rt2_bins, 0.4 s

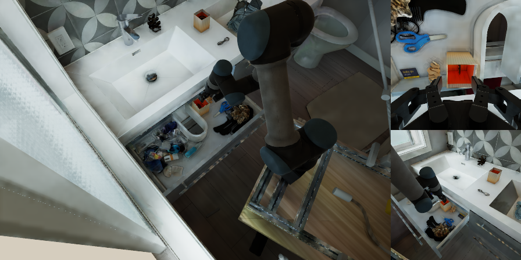R 517 43 -111, 22 5 -97, 6 100 7, 52. Camera 4 596 983, 33 -31 -89, -65 -76 2

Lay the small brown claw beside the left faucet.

0 132 75 109 175 104 132 99
